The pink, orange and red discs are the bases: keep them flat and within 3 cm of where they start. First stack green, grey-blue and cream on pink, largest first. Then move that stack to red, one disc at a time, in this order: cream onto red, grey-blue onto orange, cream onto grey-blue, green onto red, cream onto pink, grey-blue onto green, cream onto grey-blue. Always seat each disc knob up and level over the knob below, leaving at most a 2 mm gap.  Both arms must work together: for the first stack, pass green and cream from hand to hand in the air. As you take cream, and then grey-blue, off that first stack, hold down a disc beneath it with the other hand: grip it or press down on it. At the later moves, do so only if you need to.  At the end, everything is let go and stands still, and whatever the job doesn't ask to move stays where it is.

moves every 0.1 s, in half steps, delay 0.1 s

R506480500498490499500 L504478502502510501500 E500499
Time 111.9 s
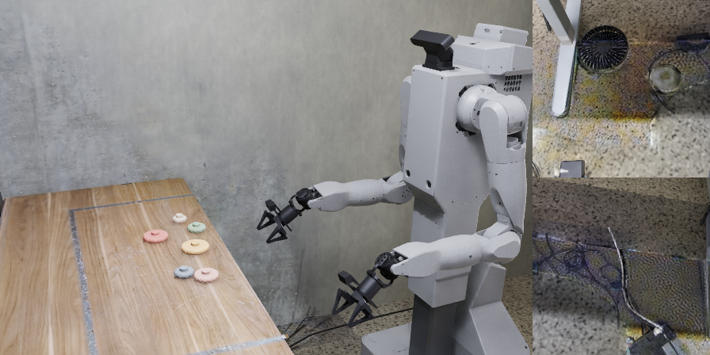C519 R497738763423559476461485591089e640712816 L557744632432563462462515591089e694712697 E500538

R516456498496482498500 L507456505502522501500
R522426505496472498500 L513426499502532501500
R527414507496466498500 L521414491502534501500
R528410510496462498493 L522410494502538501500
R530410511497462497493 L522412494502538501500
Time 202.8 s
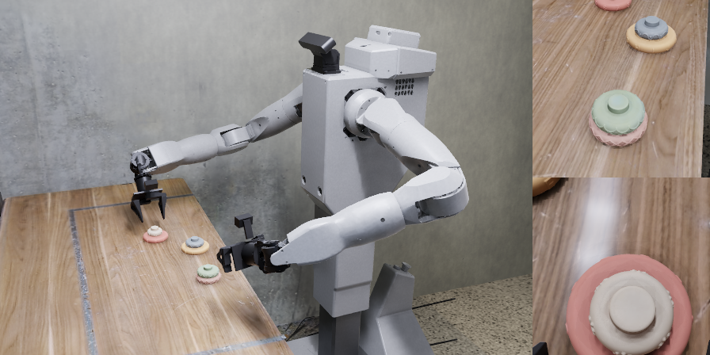C519 R403703722529574440410500456073e470666824 L478679617446534577582500557089e610629588 E500538

R497502497
hold
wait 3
R503512488
R507526477
R513536469
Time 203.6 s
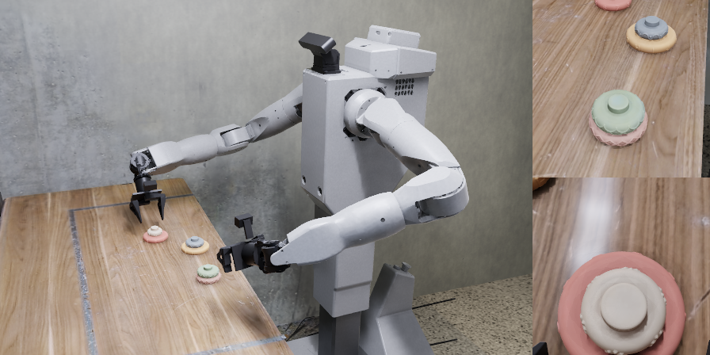C519 R402704721528574439409499458073e470666824 L478679617446534577582500557089e610629588 E500538

R518538467
R518534473
R515528480
R509520489
R505512493
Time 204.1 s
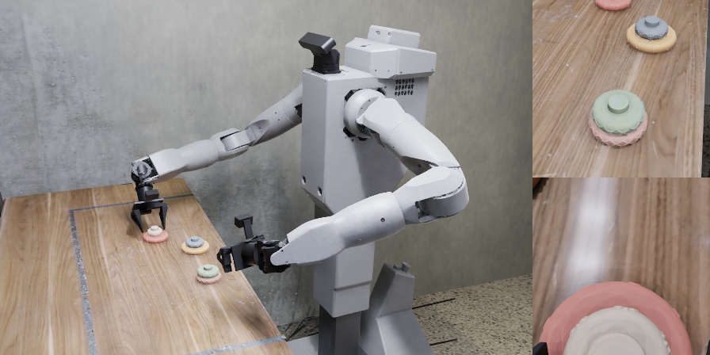C519 R405710715528574439410499457073e470669820 L478679617446534577582500557089e610629588 E500538

R503508497503498499460
R503508499503498499460
R503504499502500501460
R499504497499502502460
R498504499499500502460
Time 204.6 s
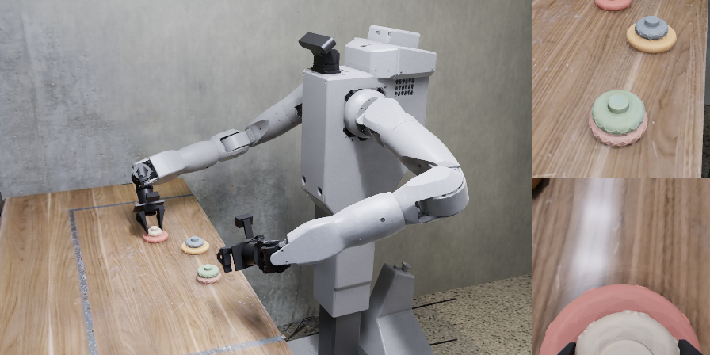C519 R405711714529574439410500457046e471670819 L478679617446534577582500557089e610629588 E500538

R497502501500500500460
R500484500
R499468502
R508450501
R519438497
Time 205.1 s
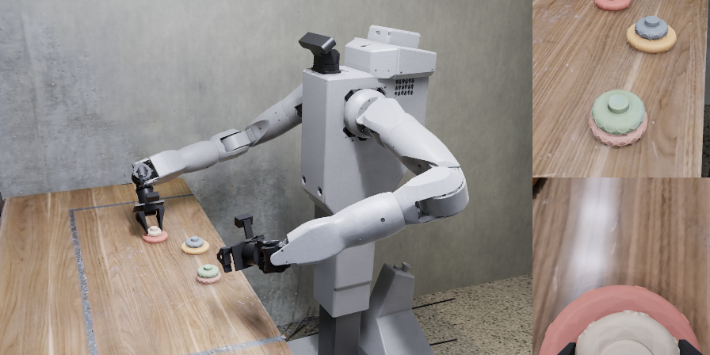C519 R406711714528575440410500457046e471669820 L478679617446534577582500557089e610629588 E500538

R538444488
R556458480
R561478480
R567486480
R571488480
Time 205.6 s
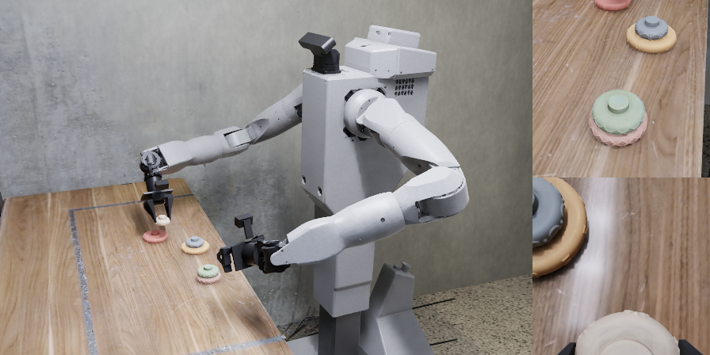C519 R415699709527575439410498457046e471668824 L478679617446534577582500557089e610629588 E500538

R565488484
R569486481
R566484478
R565486480
R542492487
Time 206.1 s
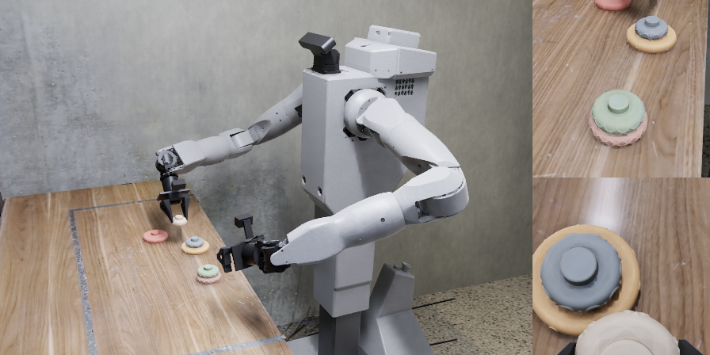C519 R430696704527575440410499457046e474671826 L478679617446534577582500557089e610629588 E500538

R533500490
R531504487
R532508485
R531506487
R524504490
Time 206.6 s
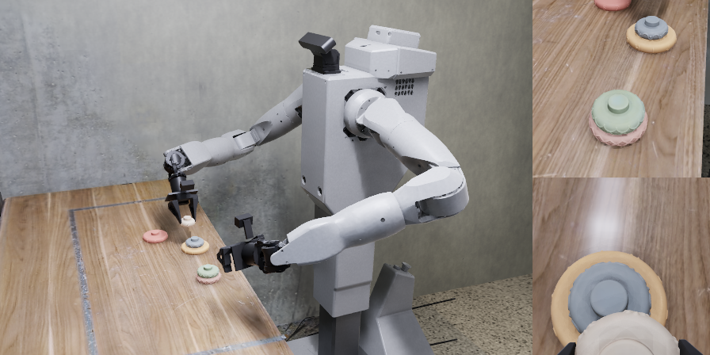C519 R437696701527575439409499458046e476672827 L478679617446534577582500557089e610629588 E500538

R516508494
R509512495
R507516494
R509516493
R510514491
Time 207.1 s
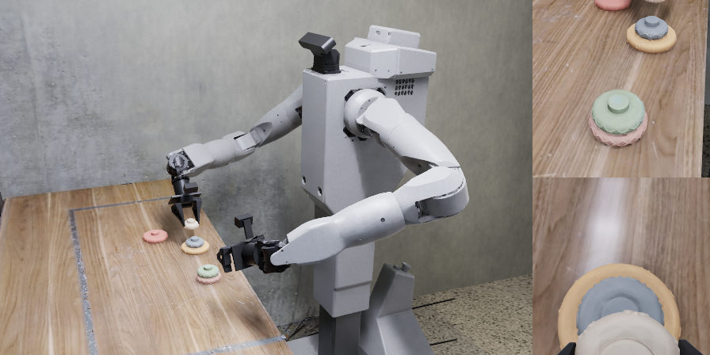C519 R440698699528575439410499457046e477674826 L478679617446534577582500557089e610629588 E500538

R507512494
R505508498
R504504500
hold
hold
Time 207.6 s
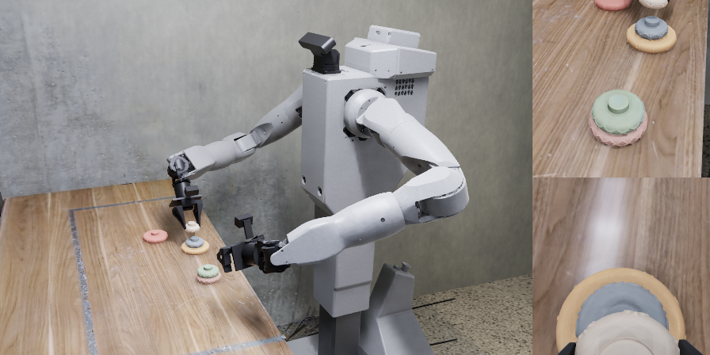C519 R440700698528574439410499457046e477675825 L478679617446534577582500557089e610629588 E500538

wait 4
R507508488
R514518478
R518522473
R519522475
R508518486
R500518496
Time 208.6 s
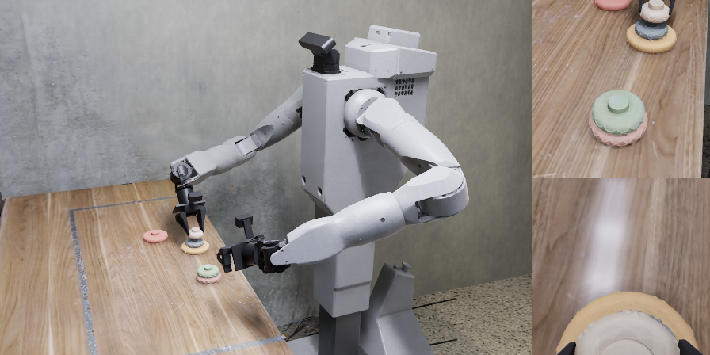C519 R444704694529574439410499456046e478677822 L478679617446534577582500557089e610629588 E500538

R497518501
R499518502
R503516499
R501512498
R501508498502500501524
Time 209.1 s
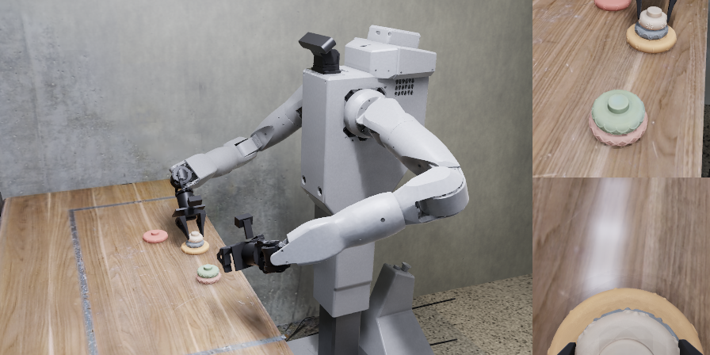C519 R443707694528574439410499457046e479678822 L478679617446534577582500557089e610629588 E500538

R501506498502500501524
R502504501502500501522
R500502500500500500505
hold
hold
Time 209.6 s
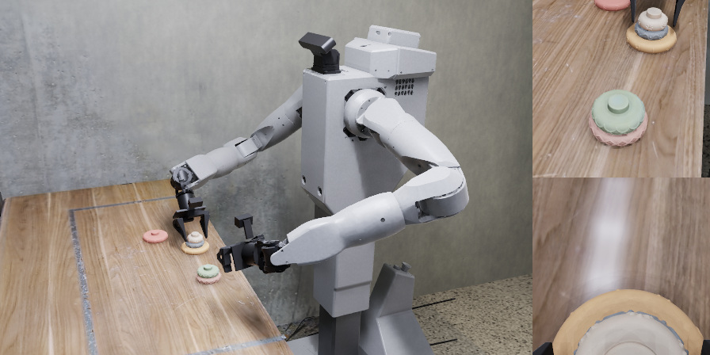C519 R444708694529574440410499456068e479678821 L478679617446534577582500557089e610629588 E500538

hold
R496480505
R493460510
R497448497
R500440480
R506456450499500502507
R519474430497498501507
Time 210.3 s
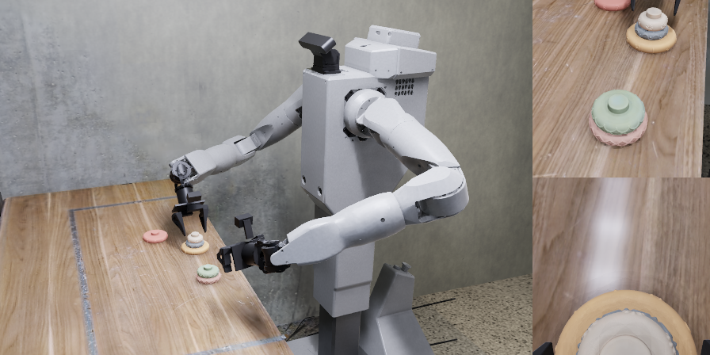C519 R443701693528575440409500458069e477677820 L478679617446534577582500557089e610629588 E500538

R526490424
R526498424500498500508
R519496425500500500507
R520494426500500500505
R519490423498500499507
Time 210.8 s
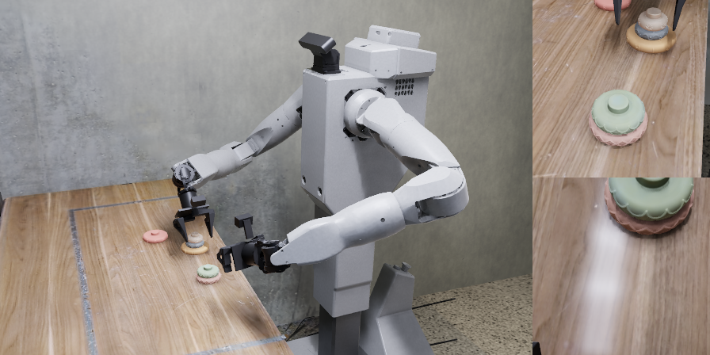C519 R449700676529575440410501457080e475679806 L478679617446534577582500557089e610629588 E500538

R520492422500498500506
R520498428
R513494453
R511498463
R507508468
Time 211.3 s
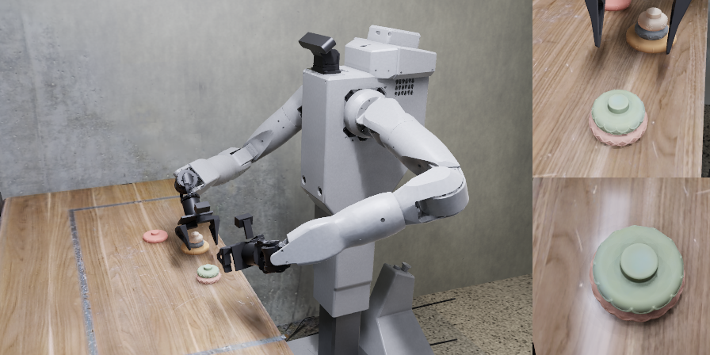C519 R454698660530574440410501456085e474680792 L478679617446534577582500557089e610629588 E500538

R507516468
R513510469
R511504474
R504506484
R499510491
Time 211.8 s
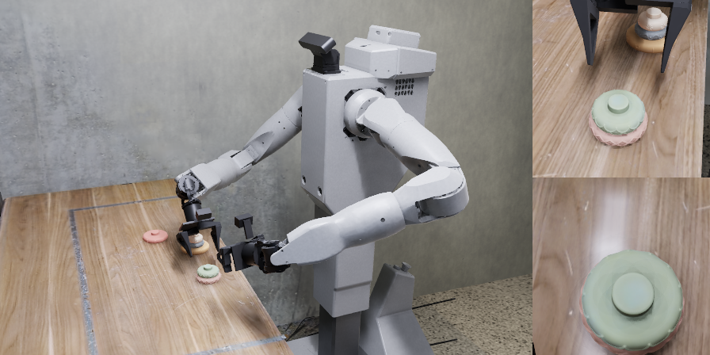C519 R455701655530575440410501456085e475681787 L478679617446534577582500557089e610629588 E500538

R501514492
R503516493
R508516492
R505512493
R502506496
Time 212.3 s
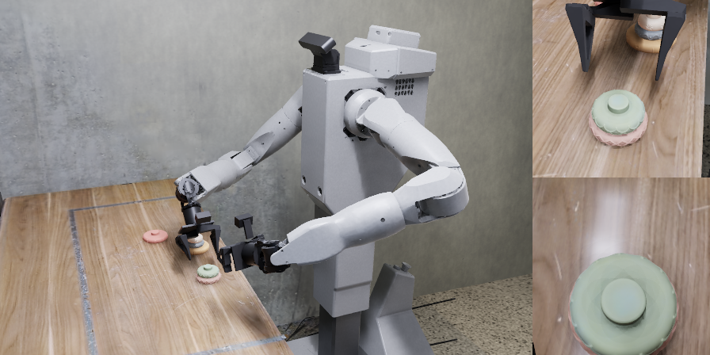C519 R454703653529575440410500457085e476681786 L478679617446534577582500557089e610629588 E500538

R503504499
R503502499
R503502499
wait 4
R507514490
R514528478
R521538472
R525540472
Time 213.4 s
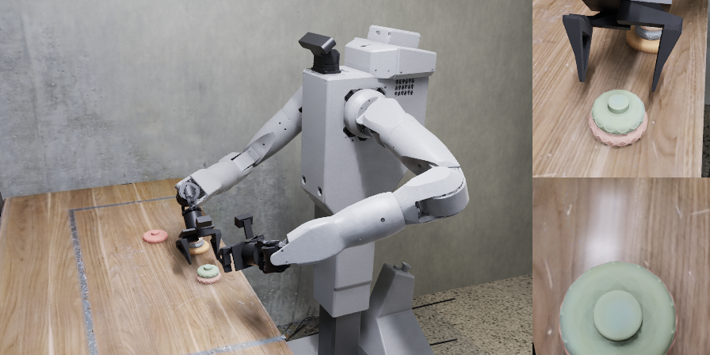C519 R456707650528575440410499457085e477682783 L478679617446534577582500557089e610629588 E500538

R516530477
R508520482
R503512488
R500508494
R501506498500502500460
